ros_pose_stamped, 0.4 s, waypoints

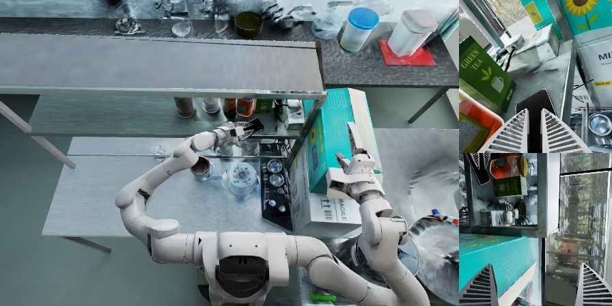R 344 -342 340, 94 -2 -33, 33 -1 94, 119. L 586 -58 29, 54 -69 -48, -81 -28 -51, 17. Camera -113 35 1115, 46 0 -89, 2 -100 1
right_pose: {position: {x: 0.3438, y: -0.3418, z: 0.3398}, orientation: {x: 0.585, y: 0.570, z: 0.405, w: 0.411}}
right_gripper: {position: 0.1192}
left_pose: {position: {x: 0.5858, y: -0.0579, z: 0.0294}, orientation: {x: 0.623, y: -0.595, z: 0.504, w: 0.070}}
left_gripper: {position: 0.0172}

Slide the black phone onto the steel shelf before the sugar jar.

right_gripper: {position: 0.1198}
left_pose: {position: {x: 0.5803, y: -0.0309, z: 0.0206}, orientation: {x: 0.628, y: -0.594, z: 0.496, w: 0.073}}
left_gripper: {position: 0.0181}
